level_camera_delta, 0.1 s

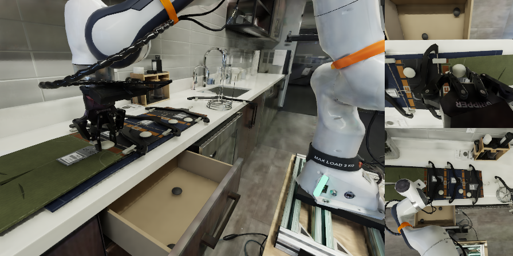R -238 250 475, 0 100 0, -54 0 -84, 43. Camera 523, 1 37 93, 100 -3 0

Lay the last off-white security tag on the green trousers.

R487535503499497500487
